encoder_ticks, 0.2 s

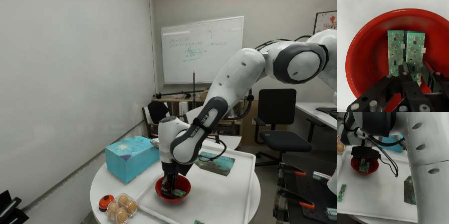R joints 29 52 -10 -96 13 147 11, 629 217 47, 1 0 -100, -3 100 0, 26. Camera 302 740 590, 50 -82 -27, -86 -51 -5
2373,2635,1934,960,2201,3717,2170,26

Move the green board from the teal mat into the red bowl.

2369,2632,1936,961,2201,3707,2168,38
